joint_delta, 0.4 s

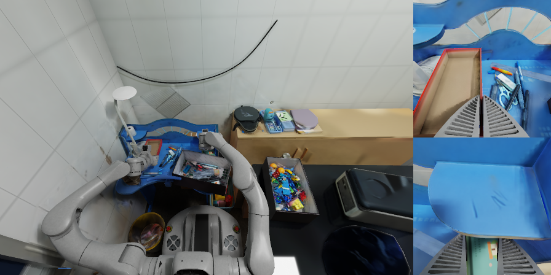R joints 44 -7 -118 -49 162 -44 -50, 749 -39 64, 55 -2 -84, 3 -100 5, 58. L joints -81 70 145 -115 -136 32 42, 635 306 103, 70 -1 -71, -2 -100 0, 3. Camera -73 -59 1041, 69 2 -73, 0 -100 -2

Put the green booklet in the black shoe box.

R500500500500500500500501 L470514500489486520518497
